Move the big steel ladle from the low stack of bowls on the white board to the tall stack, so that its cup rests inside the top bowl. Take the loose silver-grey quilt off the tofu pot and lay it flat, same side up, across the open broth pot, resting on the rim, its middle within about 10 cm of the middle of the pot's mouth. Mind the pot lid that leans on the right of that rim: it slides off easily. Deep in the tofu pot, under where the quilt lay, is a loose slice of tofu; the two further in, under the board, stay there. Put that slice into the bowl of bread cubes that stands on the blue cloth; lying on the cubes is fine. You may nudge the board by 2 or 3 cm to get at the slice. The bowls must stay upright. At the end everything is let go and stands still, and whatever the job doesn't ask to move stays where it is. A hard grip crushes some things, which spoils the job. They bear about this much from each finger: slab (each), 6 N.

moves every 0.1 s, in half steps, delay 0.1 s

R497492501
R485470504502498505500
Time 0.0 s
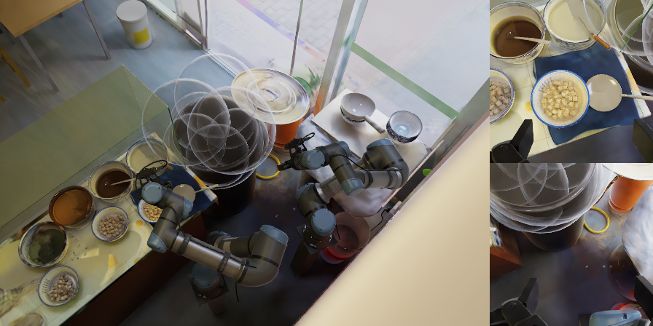C562 R550893461480588544591500541087 L401892426481588544591499541088

R470436509504494511500
R454400515508490517500
R443366521511488520500
R433334529515488526500
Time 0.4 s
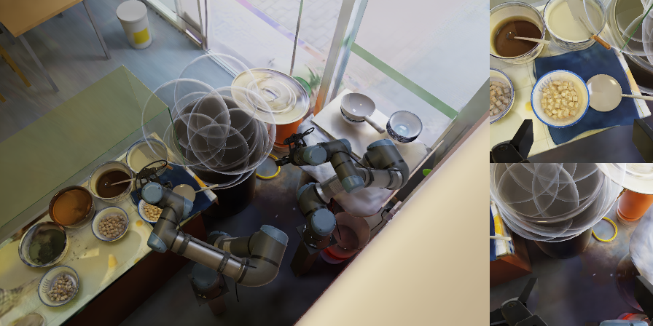C562 R544881463473585546589505545087 L401892426481588544591499541088

R431306538519490530500
R433282547523492532500
R438262556529494533500
R449248567534498532500
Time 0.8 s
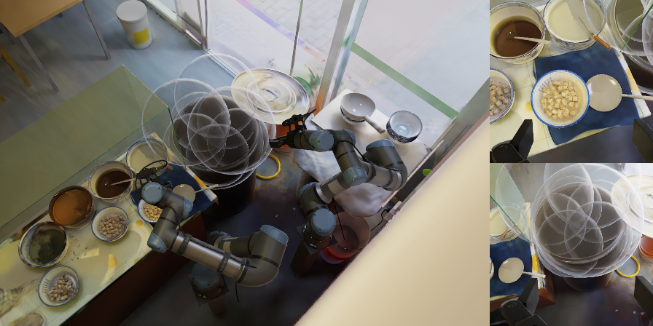C562 R532845470455571553584515551087 L401892426481588544591499541088

R464240572537502531500
R483238578537508529500
R501242581541514527500
R522254584542518525500
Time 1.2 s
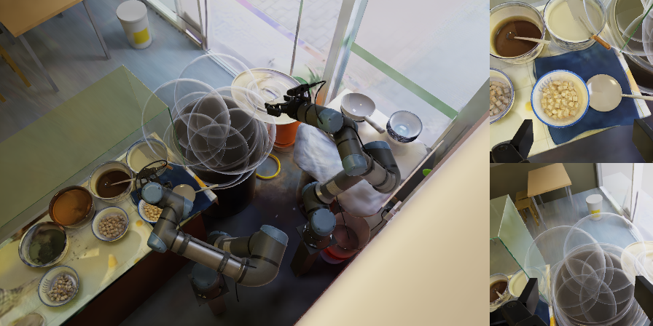C562 R527798483444547568582519554087 L401892426481588544591499541088

R545270581541524522500
R562292577535528520500
R577316569532532516500
R586344562529532515500
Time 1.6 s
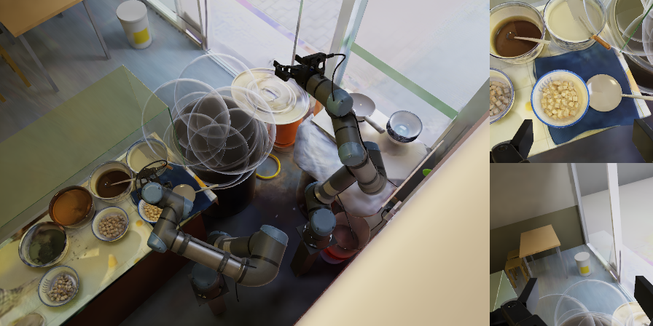C562 R535757497451521585587519546087 L401892426481588544591499541088

R592372554526532511500
R592398545519532511500
R588420534516530507500
R578442526512528507500
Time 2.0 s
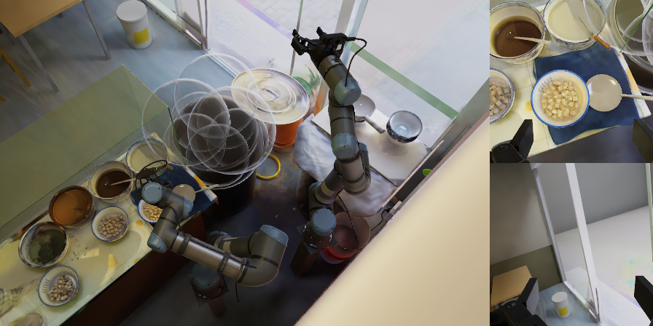C562 R551734507468505595593520531087 L401892426481588544591499541088

R566460520509522504500
R549476513505518504500
R530486507502510501500
R512496503
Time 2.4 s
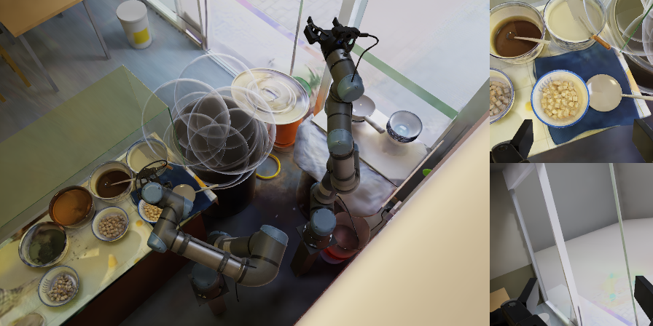C562 R563727510481499598596521519087 L401892426481588544591499541088

R504498502
hold
hold
hold
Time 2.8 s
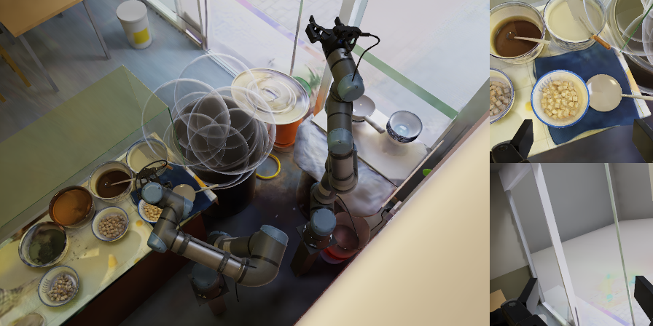C562 R564727510482499598596521518087 L401892426481588544591499541088

hold
L504502506502500496500
L518508523505502489500
L539518550510504476500
L565526576514508463500
L591532597516508448500
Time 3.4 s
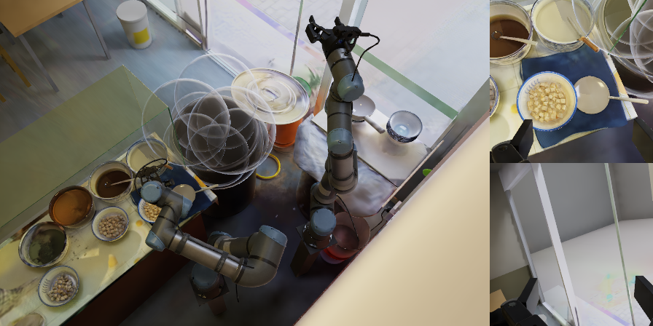C562 R564727510482499598596521518087 L405894432490587548591489539088

L616532610515508437500
L639528616512508427500
L658520617508506416500
L675512614502504407500
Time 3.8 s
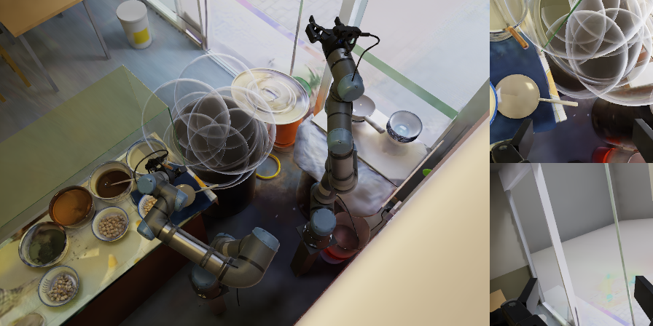C562 R564727510482499598596521518087 L427899451527579555581450532088

L686504608491502400500
L690496599480502395500
L687490591470502395500
L680488583461500395500
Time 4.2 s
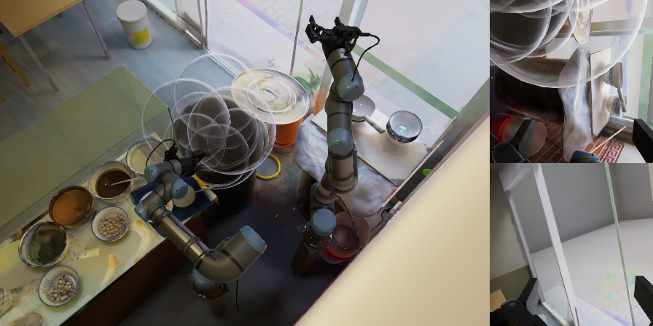C562 R564727510482499598596521518087 L460900470569551551536414536088

L671490579452498400500
L658498573443498405500
L646508570438498412500
L632520567435498419500
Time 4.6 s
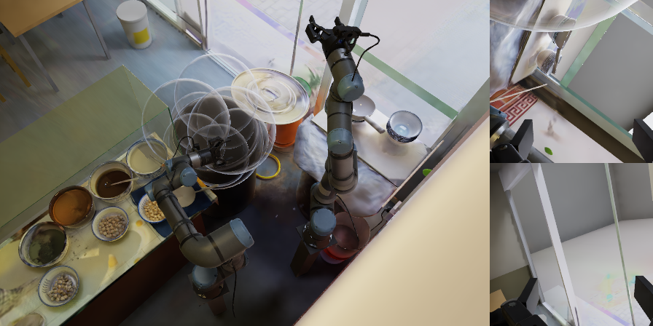C562 R564727510482499598596521518087 L490899484590514542483424563088

L623532563435498430500
L609544554435498439500
L597550549442498448500
L582552538447496457500
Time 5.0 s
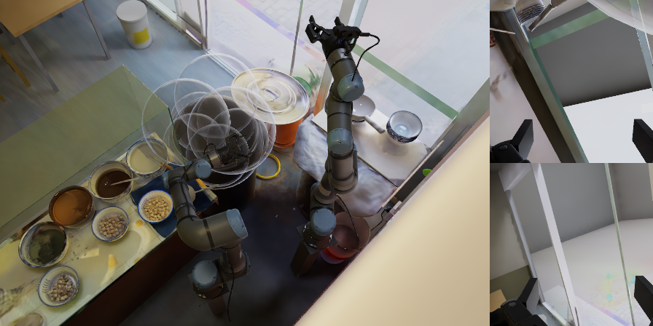C562 R564727510482499598596521518087 L512904495590491543457468584088

L566550529458498466500
L550540520467498477500
L529526513482500486500
L513514506492500494500
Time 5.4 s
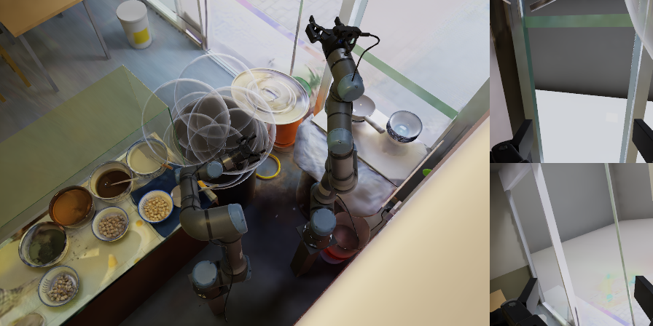C562 R564727510482499598596521518087 L523912500587484547452500588088

L504504502
hold
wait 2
L507506503495500498500
L525518509484500491500
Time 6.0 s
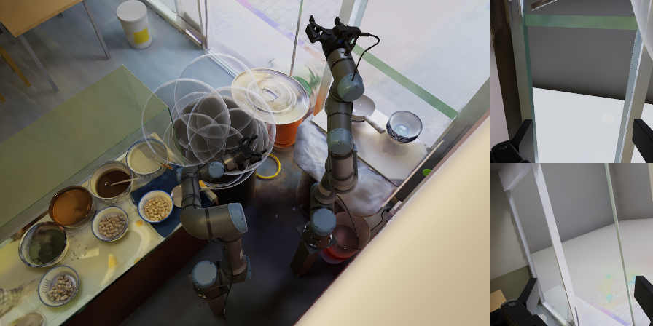C562 R564727510482499598596521518087 L524914501587484547452503588088

L552538516471502481500
L583560521456502470500
L606586522444504463500
L626610516432502457500
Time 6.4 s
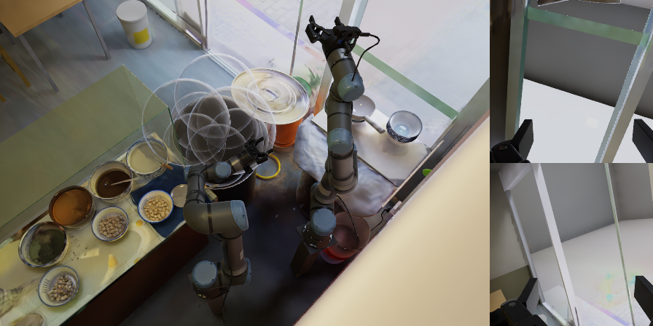C562 R564727510482499598596521518087 L535921503585482550455526585088

L640634505424502454500
L651654490420502454500
L652672473418500458500
L647682453419498460500
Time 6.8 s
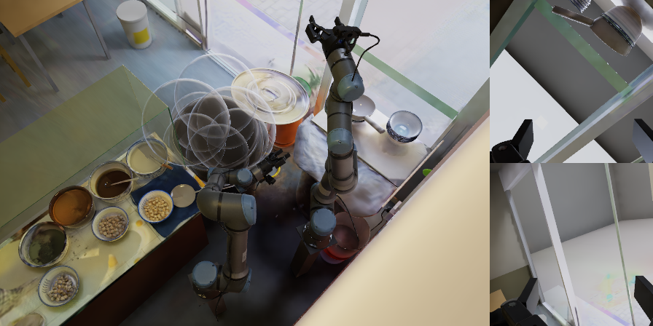C562 R564727510482499598596521518087 L560946504580484557470573562088

L637686436421496466500
L620680426429494469500
L600666421439494475500
L577642424450494480500
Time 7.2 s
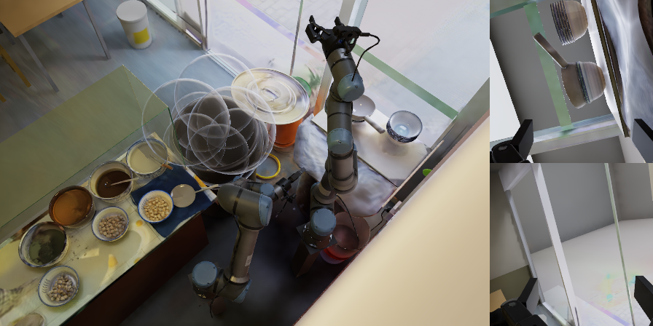C562 R564727510482499598596521518087 L584979492577497564488597519088

L553608438463494486500
L531566459475496491500
L514528484491498496500
L503506497
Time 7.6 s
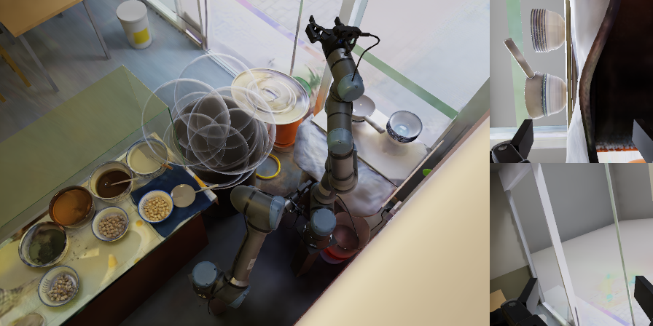C562 R564727510482499598596521518087 L593997482574505567496600497088

hold
hold
hold
L521502518
L566506553500496500500
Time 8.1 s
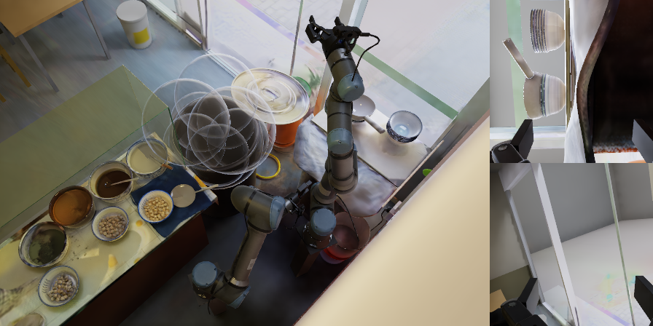C562 R564727510482499598596521518087 L593998482575505566496600497088

L609510580
L603508569500494500500
L555506535
L516504507
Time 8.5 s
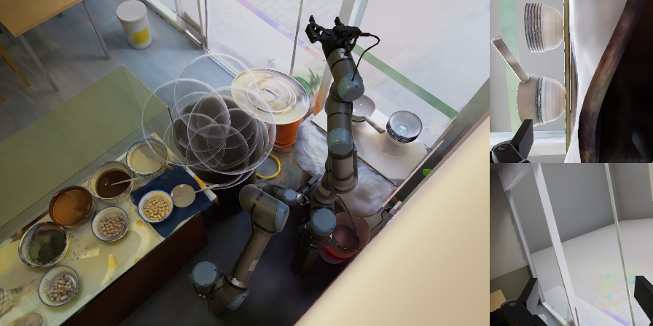C562 R564727510482499598596521518087 L609999493573505568496600497088

hold
hold
hold
L502500501498500499460
L501500503498500499460
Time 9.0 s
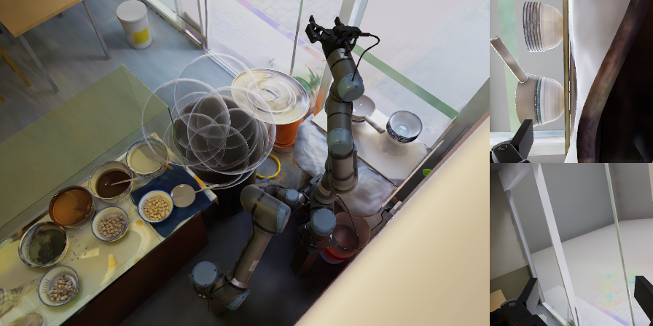C562 R564727510482499598596521518087 L610999494572505569496600497087

L502500501500500500460
L502500501500500500460
L500500500500500500460
L500500500500500500460
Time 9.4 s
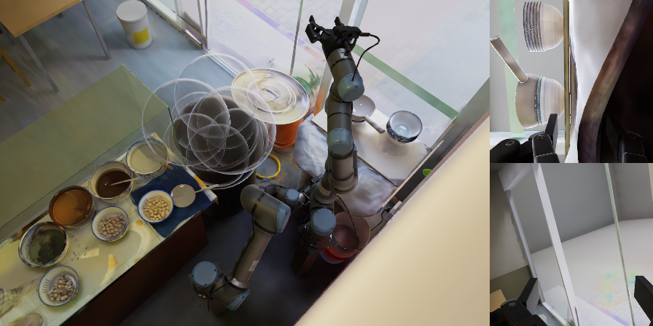C562 R564727510482499598596521518087 L610999494572505569496600496040

L500500500500500500467
L500500500500500500483
L500500500500500500486
L500500500500500500486
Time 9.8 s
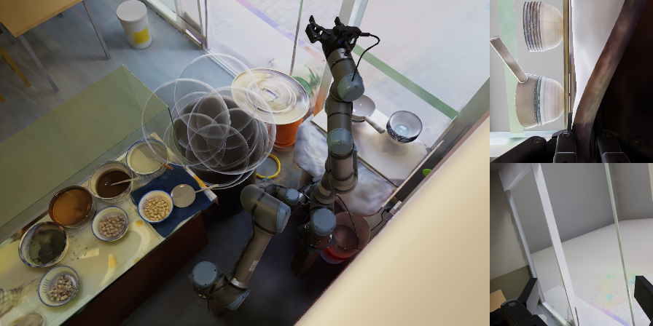C562 R564727510482499598596521518087 L610999494572505569496600496014

L486488483504500502486
L452462444513500506490
L423438407521500507490
L425436412522498505490
L459462454513498501490
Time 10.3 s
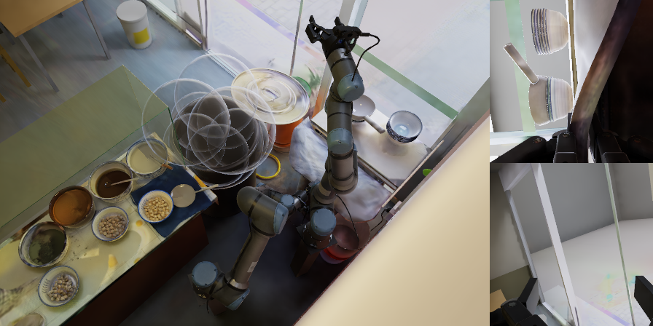C562 R564727510482499598596521518087 L601993483572502569493600504014

L487482490
L500492504
L501494503
L501494503
L501494503
L499494502
L499496502
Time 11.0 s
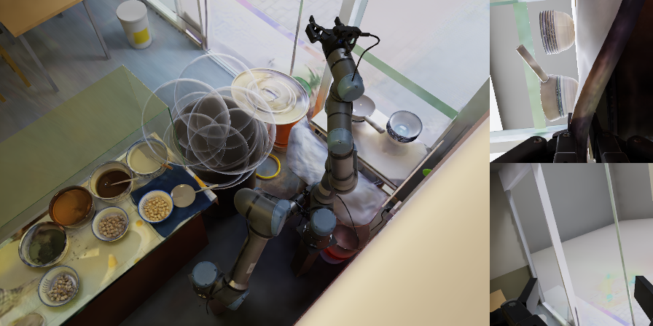C562 R564727510482499598596521518087 L598990479572500570493599507014

hold
hold
hold
L483468504502500501490
L444400508509500504490
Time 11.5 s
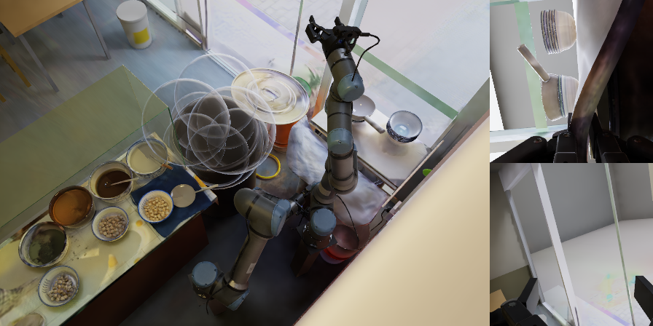C562 R564727510482499598596521518087 L598990480572500570493599508014

L405340507516500507490
L410354500517500505490
L451424496510500502490
L486482496
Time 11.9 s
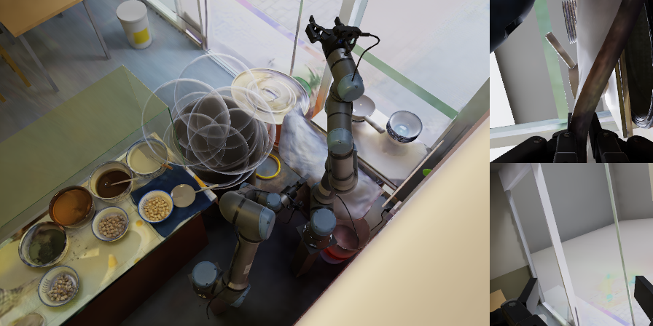C562 R564727510482499598596521518087 L584967480572496569490598516014

hold
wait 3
L491500511
L459498543497496501490
L414496587497490501490
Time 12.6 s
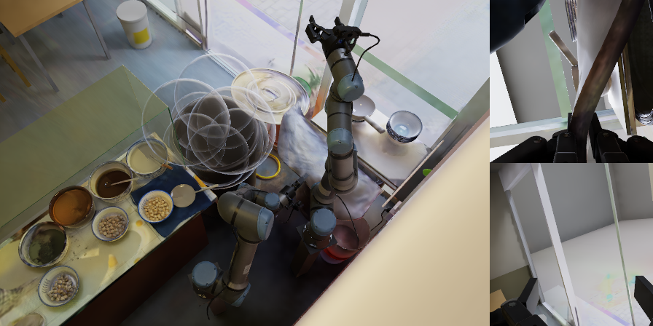C562 R564727510482499598596521518087 L582966481572496569490598517014

L363492628496484500490
L318486652496480498490
L273484665493478497490
L233480660493476497490
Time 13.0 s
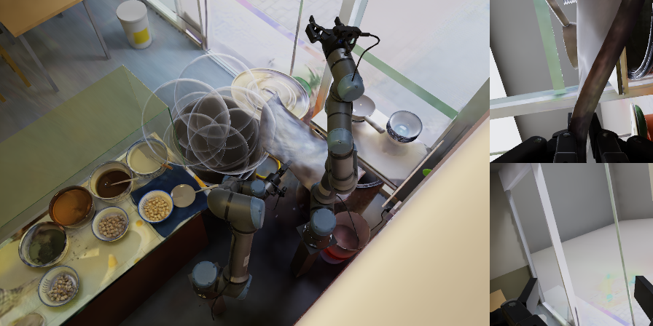C562 R564727510482499598596521518087 L557964504565498576489599513014

L319486600495484498490
L306486585495484498490
L275484576495482498490
L292484571495482498490
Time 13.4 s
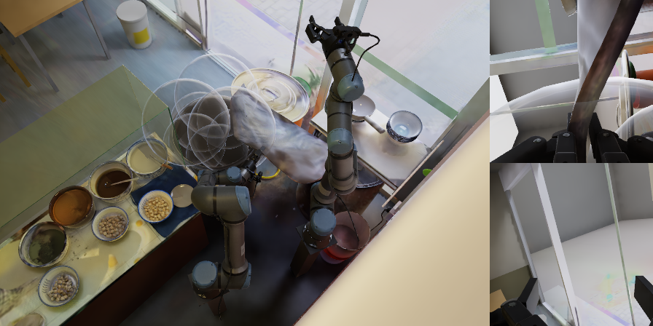C562 R564727510482499598596521518087 L518962524555500583489599508014

L301484546497484497490
L289482532496484494490
L217476533496478494490
L267480509495482496490
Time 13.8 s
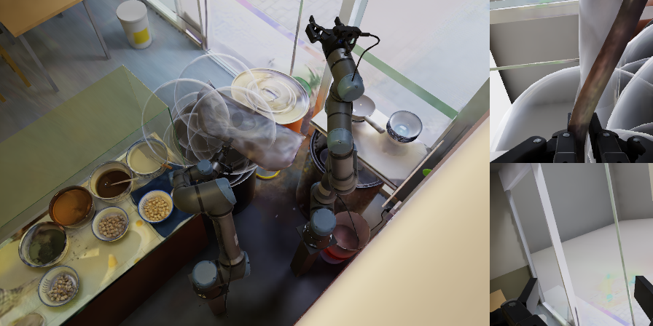C562 R564727510482499598596521518087 L476959533545501589491600504014

L319484499497486497490
L389490495497492497490
L451494498
L489498500
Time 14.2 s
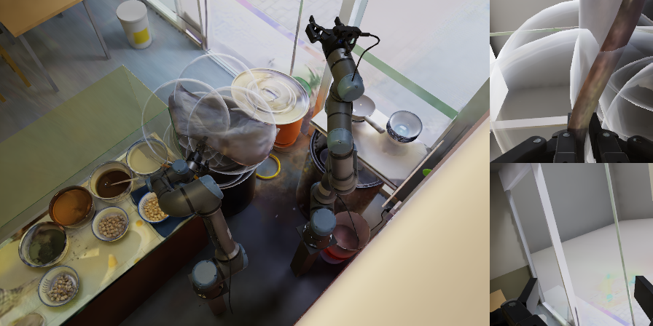C562 R564727510482499598596521518087 L446956534538502593493600501014

hold
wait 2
L498542504495500502490
L495624507484500506490
L496660505479500508490
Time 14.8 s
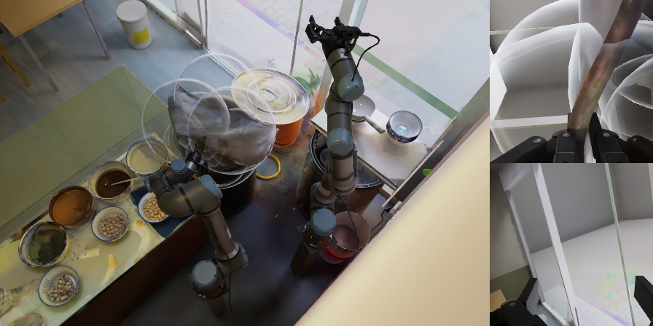C562 R564727510482499598596521518087 L445960534538504593492600499014

L499610502486500507490
L503536499
hold
hold
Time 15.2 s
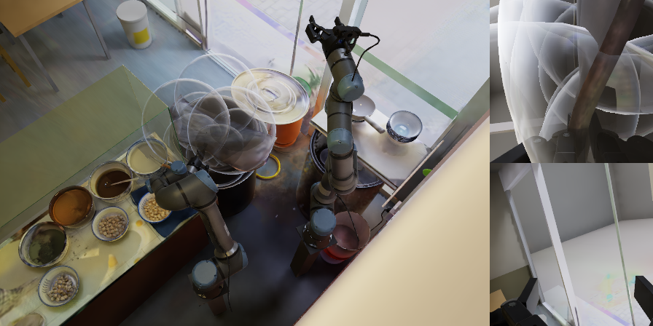C562 R564727510482499598596521518087 L445977535537512592489599491014

hold
L501504498500500500540
L501506498500500500540
L500506500498500499540
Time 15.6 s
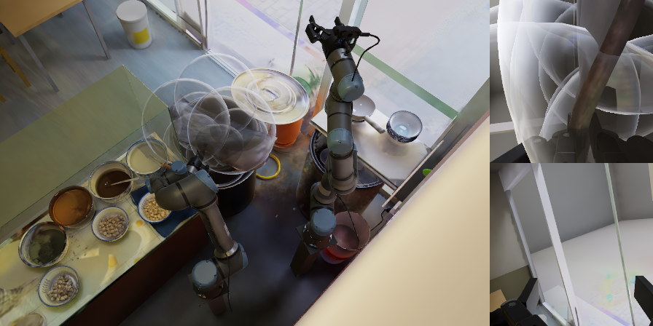C562 R564727510482499598596521518087 L445977534537512592489599492020

L500504500498500499540
L500502500500500500540
L500500500500500500535
L500502500500500500522
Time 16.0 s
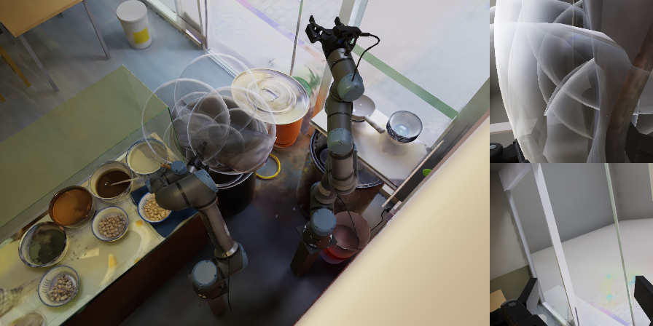C562 R564727510482499598596521518087 L445978534537512592489599491072

L500502500498500499509
hold
hold
hold
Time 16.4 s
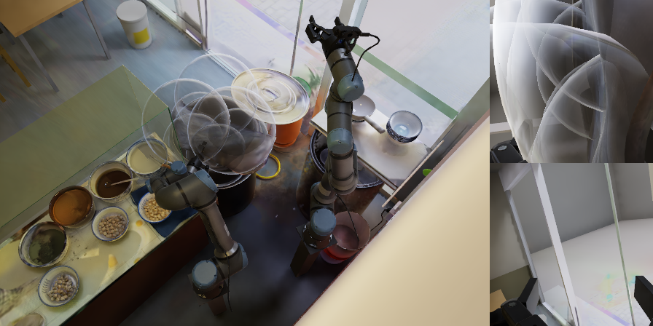C562 R564727510482499598596521518087 L445978534537513592489599491088

L499500502
L498506504495500502500
L498512505487498505500
L496518505479498508500
L497520503476498509500
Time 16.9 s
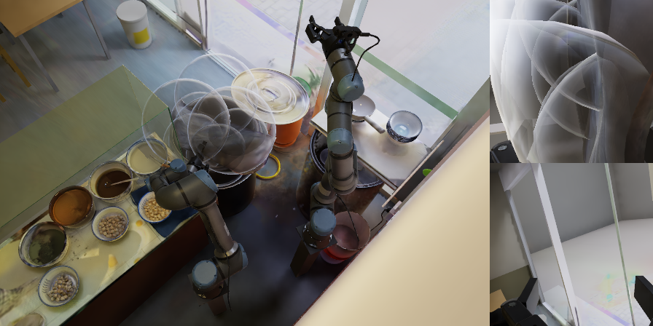C562 R564727510482499598596521518087 L444979535536518591487598486088

L498520499474500510500
L502518496474500510500
L503514493475502511500
L504512491481502509500
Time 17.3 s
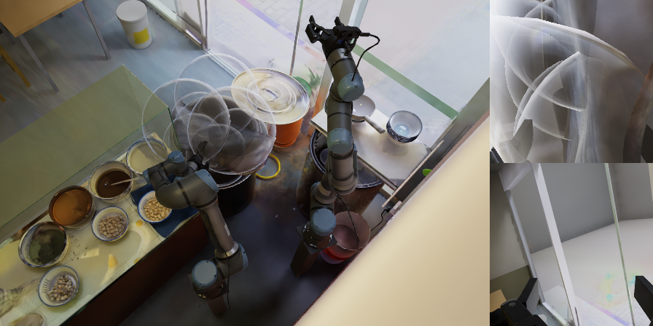C562 R564727510482499598596521518087 L444982535534535587481594470088

L503506493487502505500
L502504496493500501500
hold
hold
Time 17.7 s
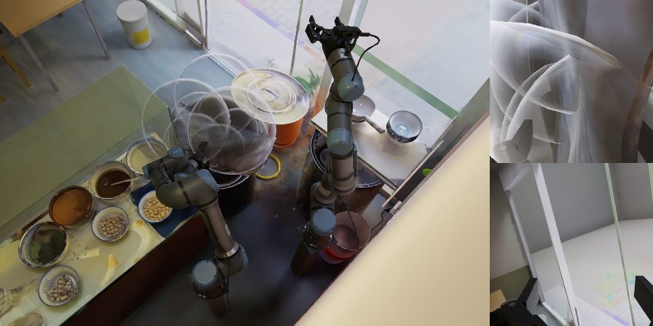C562 R564727510482499598596521518087 L444983534534542584478590463088

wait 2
L489494484
L463474445496500500500
L431446384493496501500
L412416328491494500500
